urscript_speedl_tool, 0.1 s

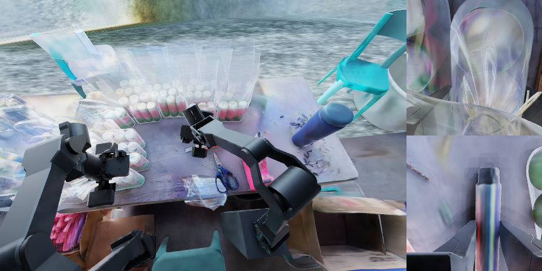R -9 618 316, -10 88 46, 16 -45 88, 14. L -294 532 108, 0 100 1, 17 1 -99, 49. Camera 635, 0 89 45, 100 0 0

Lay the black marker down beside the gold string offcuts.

speedl(in_tool([-0.003, -0.006, -0.034, 0.00, 0.00, 0.00]), a=5) # right
rq_move(239) # right
speedl(in_tool([-0.003, -0.011, -0.036, 0.02, -0.01, 0.00]), a=5) # left
rq_move(112) # left
